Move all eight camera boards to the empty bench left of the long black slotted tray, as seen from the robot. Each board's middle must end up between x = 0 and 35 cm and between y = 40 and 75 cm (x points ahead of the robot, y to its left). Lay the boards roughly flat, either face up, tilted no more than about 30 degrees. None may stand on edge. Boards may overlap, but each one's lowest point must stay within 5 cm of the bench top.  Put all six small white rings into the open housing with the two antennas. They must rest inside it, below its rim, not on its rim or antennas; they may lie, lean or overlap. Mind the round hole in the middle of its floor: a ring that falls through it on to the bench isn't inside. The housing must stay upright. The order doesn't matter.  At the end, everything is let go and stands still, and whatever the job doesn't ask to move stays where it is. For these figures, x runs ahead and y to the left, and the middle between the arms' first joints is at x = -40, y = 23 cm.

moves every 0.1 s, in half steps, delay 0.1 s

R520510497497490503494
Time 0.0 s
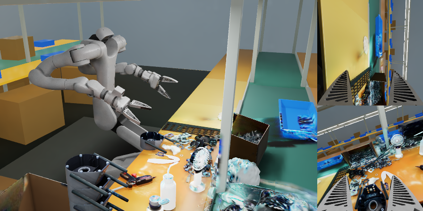C520 R480654630588537469457529414119e328617683 L525655753587538469535407486119e366616792

R540518494493482505494
R570528494488464509485
R586534492485450512489
R591532488481442513485
R591530486480440514490
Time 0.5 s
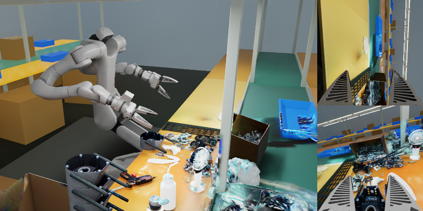C520 R496662629590543496487519403095e341629657 L525655753587538469535407486119e366616792

R587530483478440516485
R583526482478440515490
R580526481478440515486
R584520474475442513491
R591512464474442511486
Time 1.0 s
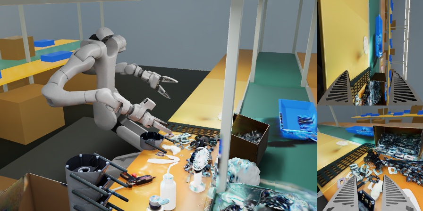C520 R514675630572559536540507409070e370626618 L525655753587538469535407486119e366616792

R600500453474442510490
R617498449473438508494e731502473
R638506452474428510500e784504507
R644512469478436510500e786492530
R641520483478442510500e782470548
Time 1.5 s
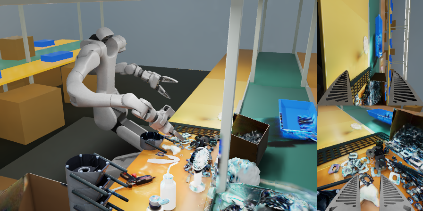C520 R530686623550569551570502428059e405622608 L525655753587538469535407486119e366616792

R616512498482458504500e715462545
R586502507487474500500e641464536
R555476505496492495500
R518488502
R504496501
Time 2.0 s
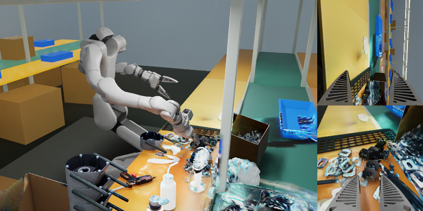C520 R545689623539575554582499442059e435619614 L525655753587538469535407486119e366616792

hold
hold
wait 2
R503512509506504498500
R508524521511508496500
R511532526512508498500
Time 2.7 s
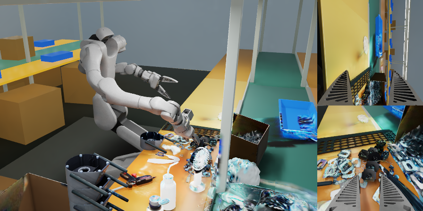C520 R546691625541572556580500441059e436620616 L525655753587538469535407486119e366616792

R514534527508504499500
R516526526
R512522521e506500504
R506514511e501494496
R511494494
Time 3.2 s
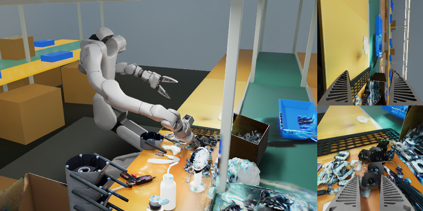C520 R548698631541570558580503440059e437622618 L525655753587538469535407486119e366616792

R506494493499502498478
R503498497500502500478
R501498497500502500493
R501500497500502500494
R499500498500500500494
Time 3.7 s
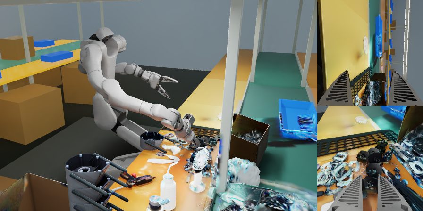C520 R549697630543570557579501439043e437621618 L525655753587538469535407486119e366616792

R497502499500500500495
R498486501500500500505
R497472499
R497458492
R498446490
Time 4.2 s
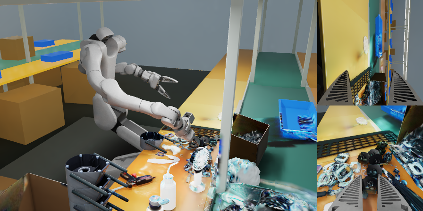C520 R548693630542570557579502439043e435620616 L525655753587538469535407486119e366616792

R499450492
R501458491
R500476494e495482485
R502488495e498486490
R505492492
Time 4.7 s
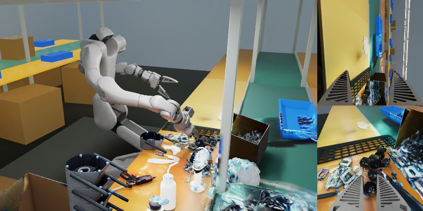C520 R547686629542570557579502439036e433617612 L525655753587538469535407486119e366616792

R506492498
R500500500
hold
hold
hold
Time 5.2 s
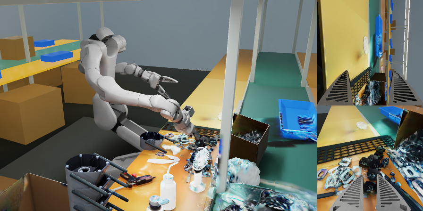C520 R548685629543570557579502439036e434615612 L525655753587538469535407486119e366616792

hold
R497506497482502521511
R493512492464506541511
R506490493458506543515
R509486495458506543510
R513486495463506539508
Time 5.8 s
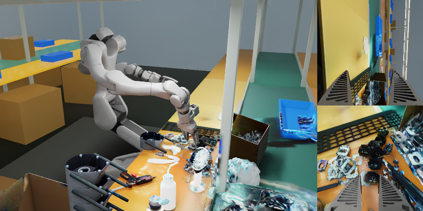C520 R543691626516593532575509434054e446608617 L525655753587538469535407486119e366616792

R515486499466506534500e618436612
R514486503481504518500e570456575
R523474511
R507490502
R503496501
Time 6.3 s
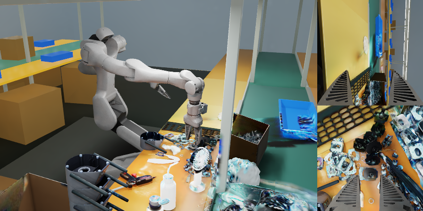C520 R545690625502598517572510431058e463600631 L525655753587538469535407486119e366616792

R503496501
hold
hold
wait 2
R501522504503506497500
R503544508504512494500
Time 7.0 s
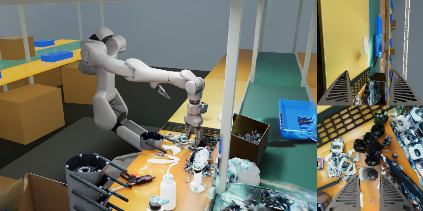C520 R546690626504598518571510431058e463600631 L525655753587538469535407486119e366616792

R496552506504510499500
R494548507
R501528508
R501512508e501494497
R501504504502500499478e499492492
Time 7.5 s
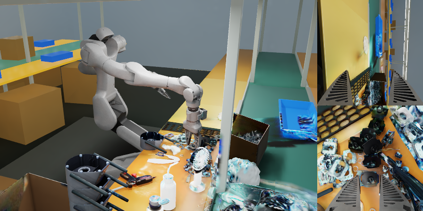C520 R545700628505598520568512428058e462604632 L525655753587538469535407486119e366616792

R509492495499500496478
R504498499499500498489
R501500497500502500490
R499504496500502500490
R499488503
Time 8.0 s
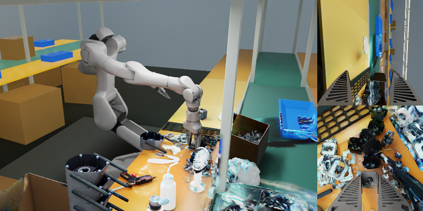C520 R546699627506598520568510428047e461602631 L525655753587538469535407486119e366616792

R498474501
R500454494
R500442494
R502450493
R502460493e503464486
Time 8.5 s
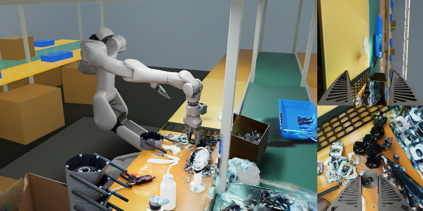C520 R546689628506598520569510428047e461599627 L525655753587538469535407486119e366616792

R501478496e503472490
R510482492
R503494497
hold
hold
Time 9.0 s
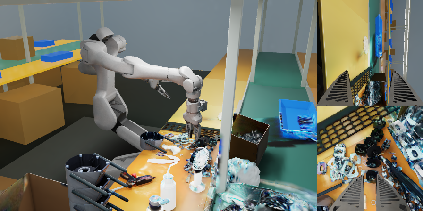C520 R546686627506598520568510428035e460595625 L525655753587538469535407486119e366616792

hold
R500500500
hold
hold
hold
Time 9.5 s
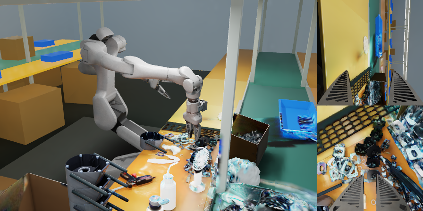C520 R546686627506598520568510428035e461595626 L525655753587538469535407486119e366616792

hold
R500508494487500505517
R497516486476502509517
R504514494477502508513
R504512494481500507506
R503506501491500503500e514494520
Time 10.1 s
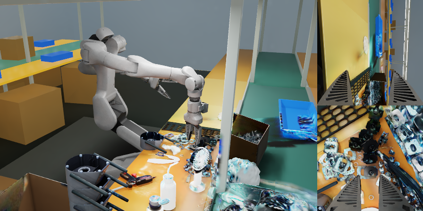C520 R545690624500600504567503425055e464595631 L525655753587538469535407486119e366616792

R502500506e503492503
R506494500
R503498501
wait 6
R502522499
R504546499
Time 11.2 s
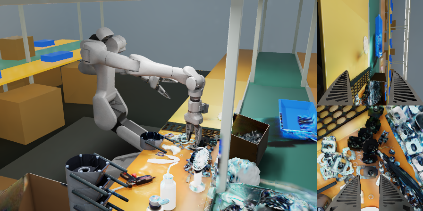C520 R545691623501600503566502425055e466595635 L525655753587538469535407486119e366616792

R500556506
R497552510
R497532510
R497518510
R500500500500500500500
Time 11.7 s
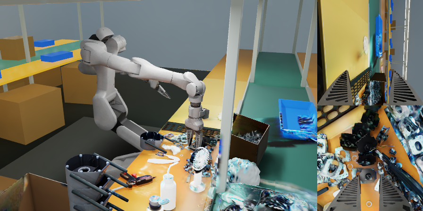C520 R546698623501600502566501425055e467599639 L525655753587538469535407486119e366616792

R500500500
R495500504
R495498504
Re500498500
hold
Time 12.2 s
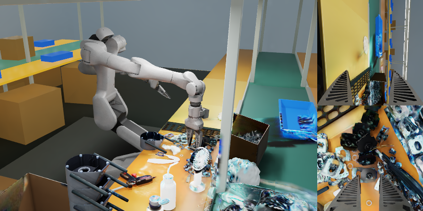C520 R547696623502600502566501425055e467599638 L525655753587538469535407486119e366616792

R496504501
R494506502
R498504505
R498504505
hold
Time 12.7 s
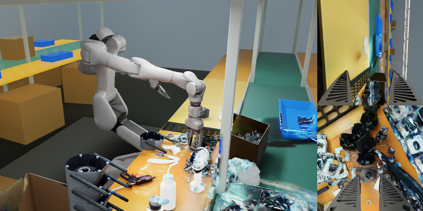C520 R546697623501600502566501424055e466599636 L525655753587538469535407486119e366616792

hold
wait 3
R498500501505500492500
R497500503513500483500
R488502491513504484500
R489510487510504488500
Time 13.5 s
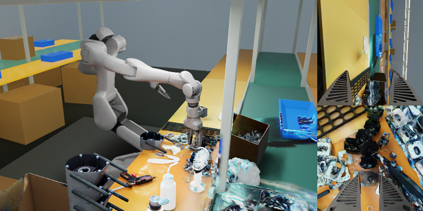C520 R547697625510599510566500425055e460599627 L525655753587538469535407486119e366616792

R493514492504502494500
R493514494
R501510502
R501510502
R501508502
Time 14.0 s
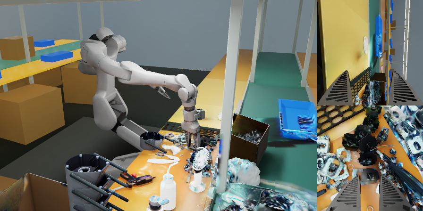C520 R545700624513599511566500424055e455601621 L525655753587538469535407486119e366616792

R503504501
R503502501499500498481
R503500501499500498481
R498502501500500500490
R497502499501502502491
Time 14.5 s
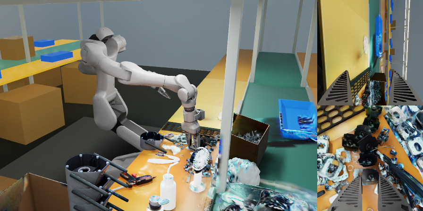C520 R546700624514598511566499425046e455601621 L525655753587538469535407486119e366616792

R497502499501502502491
hold
hold
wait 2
R498490501
R498480501
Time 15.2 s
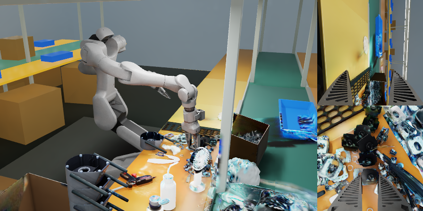C520 R546700624513598512566500424046e456601621 L525655753587538469535407486119e366616792

R499474498
R501472496
R499482498
R499492498
hold
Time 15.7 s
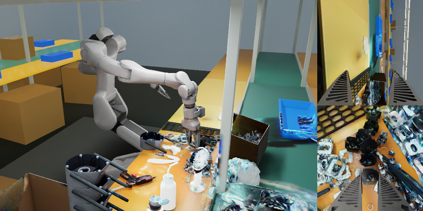C520 R546696624513598512566500425046e456599620 L525655753587538469535407486119e366616792

R501498496
R501498496
R499496498
hold
hold
hold
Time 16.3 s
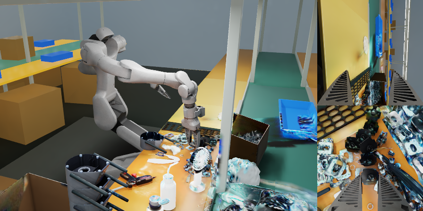C520 R546695624513598512565500424046e456598620 L525655753587538469535407486119e366616792

hold
R499478504
R500454513
R498452554
R496460589
R495476619502498499490
R494492634
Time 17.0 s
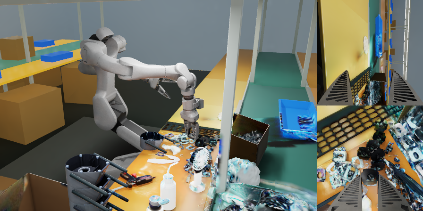C520 R545685639513598512565500424046e458596622 L525655753587538469535407486119e366616792

R488506643503498501490
R486510643
R485512644503498503490
R494504636
R503496631501498497490
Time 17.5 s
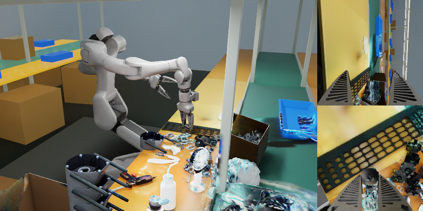C520 R541688675511598515565504424046e465597634 L525655753587538469535407486119e366616792

R500498634
R494502636502498499490
R493504639
R492506641
R490506646503498501490
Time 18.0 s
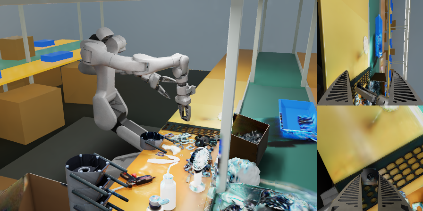C520 R541688709512598515565504424046e471597653 L525655753587538469535407486119e366616792

R489522627
R491536610e501502583
R497544567e498502546
R509534537
R507524514
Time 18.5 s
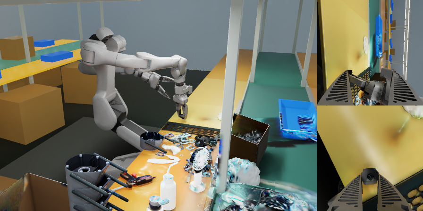C520 R539697729511598516566505425046e472598671 L525655753587538469535407486119e366616792

R503516508
R502508506502500499514
R502504506502500499505e502494493
R503504503e502494495
R510494505
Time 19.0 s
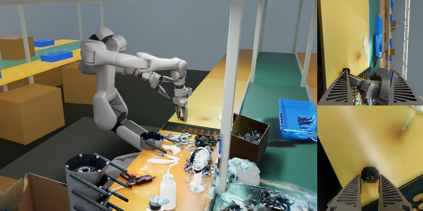C520 R538699729511598517566506425051e472598671 L525655753587538469535407486119e366616792

R505496507
R505498507
R504500505
R501500504
hold
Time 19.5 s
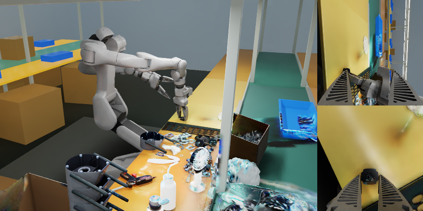C520 R539699730511598517566506425050e472598670 L525655753587538469535407486119e366616792

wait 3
R499486496
R496470495
R497452469501500497500
R499442445502498495500
R509458397505496490500e493462352
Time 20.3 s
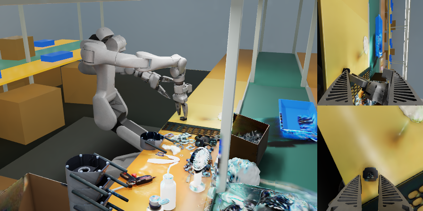C520 R538690726513597519566506425050e471596659 L525655753587538469535407486119e366616792

R513474367509494484500e469466322
R526476350515494477500
R522486349517494477500
R513492350518494479505
R512490353518494479505
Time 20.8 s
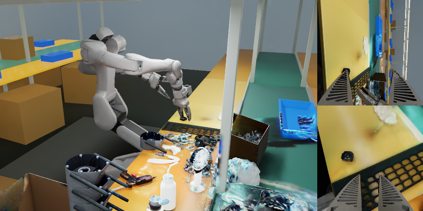C520 R542686693528590533573502432052e457592622 L525655753587538469535407486119e366616792

R514490352519494476506
R517490353518494474500e378526421
R513492355517494477500e392534448
R507500355518494480500
R510500352517496481500
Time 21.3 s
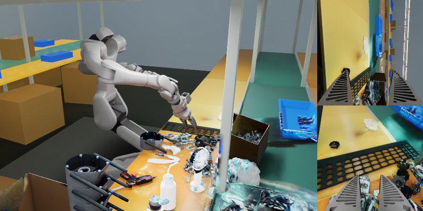C520 R547683658542576550579497438057e433597603 L525655753587538469535407486119e366616792

R512500353513496483500
R515512373507498489500
R516524392502500495500
R514532446e532542529
R513540483e527540528
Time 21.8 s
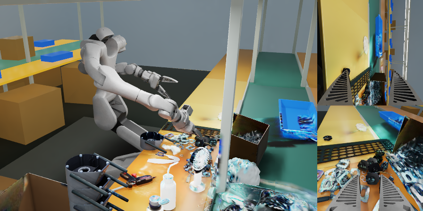C520 R552684629549568555579492439057e429603603 L525655753587538469535407486119e366616792

R498538505
R498516505
R499502503
hold
hold
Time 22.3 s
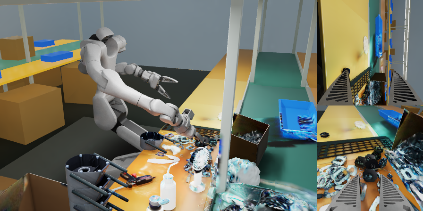C520 R551689629548568555579493439057e432607606 L525655753587538469535407486119e366616792

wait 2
R507512508495500504500
R513524519490502508500
R520530525492504507500
R520530525494502507500
R514530516
R510524511
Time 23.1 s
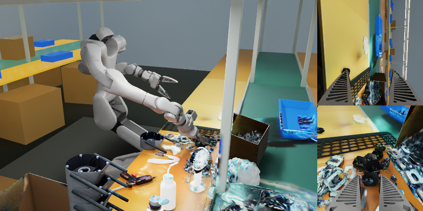C520 R556695635545573551579494439057e436608609 L525655753587538469535407486119e366616792

R504516505
R501510504
R500506500500500500480
R499506498500500500480
R497504499500502500490
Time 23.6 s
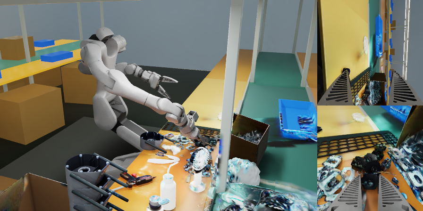C520 R557697635545573551579494439048e438609610 L525655753587538469535407486119e366616792

R497504499500502500490
R497506497498502501490
R496490495
R493476494
R497456492
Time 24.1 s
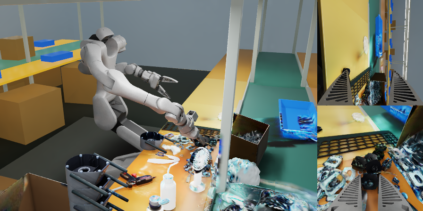C520 R556695635545574550579494439048e437607609 L525655753587538469535407486119e366616792

R499444492
R502448493
R502458495
R501474497
R504486499
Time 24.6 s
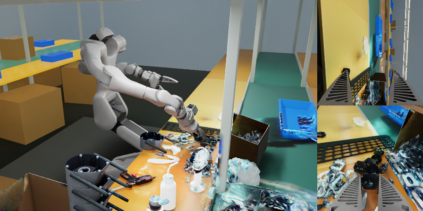C520 R555686634545574550579493439048e434603606 L525655753587538469535407486119e366616792

R504492501e501506504
R504492501
R496504501
hold
hold
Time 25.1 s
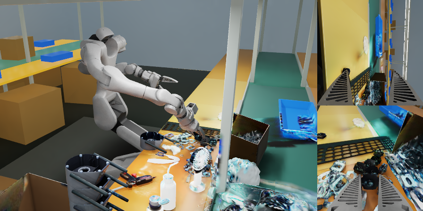C520 R555686634545574550579493439048e434603606 L525655753587538469535407486119e366616792

R502496499
hold
R502496499
hold
hold
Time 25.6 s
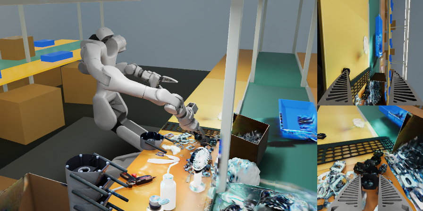C520 R555685634546574550578493438048e434603605 L525655753587538469535407486119e366616792

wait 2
R500498523
R502494546
R501492578498500505490
R504488599492502507490
R503492625487504511490
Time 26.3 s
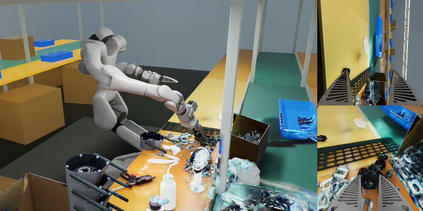C520 R556685647544577547577493437048e437602607 L525655753587538469535407486119e366616792

R500498634483504513490
R500500640481504513490e578508557
R503500642480504516490e594516583
R490516646482504520490
R492514648481506518490
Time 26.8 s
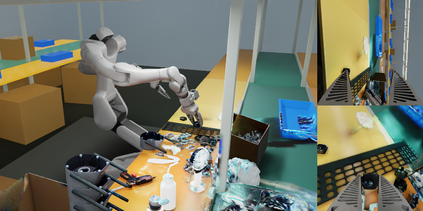C520 R557685679537588529573492433047e454601623 L525655753587538469535407486119e366616792

R496510646481506518490
R493510650483504517490
R495508649486502514490
R496508651487502511490e536462681
R499520626493500505490e515470646
